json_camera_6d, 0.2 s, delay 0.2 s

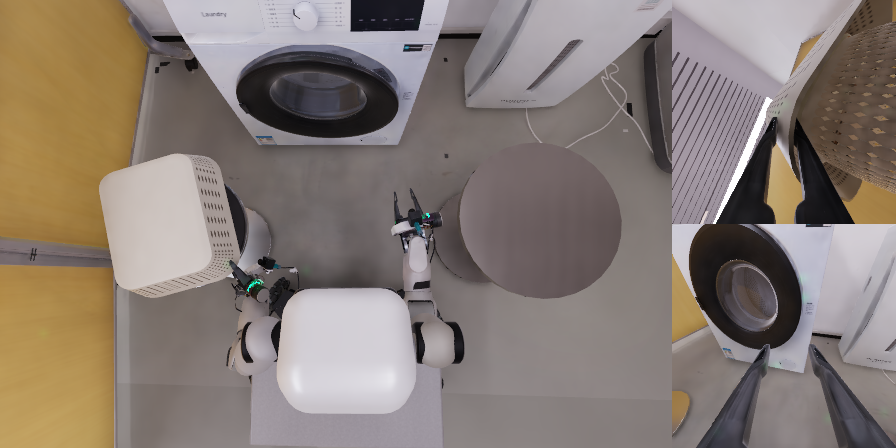R 187 -83 984, -19 -97 16, 98 -20 -4, 41. L -274 101 947, -35 -70 -62, -65 -29 70, 17. Camera 1503, -4 -13 -99
{"right": {"position": [0.187, -0.083, 0.984], "rotation": [-0.071, -0.144, -0.987, 0.979, -0.201, -0.041], "gripper": 0.041}, "left": {"position": [-0.274, 0.101, 0.947], "rotation": [0.670, -0.650, 0.360, -0.654, -0.287, 0.699], "gripper": 0.017}}

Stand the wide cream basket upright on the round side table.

{"right": {"position": [0.187, -0.083, 0.984], "rotation": [-0.071, -0.144, -0.987, 0.979, -0.201, -0.041], "gripper": 0.041}, "left": {"position": [-0.273, 0.099, 0.917], "rotation": [0.624, -0.668, 0.405, -0.746, -0.353, 0.565], "gripper": 0.000}}
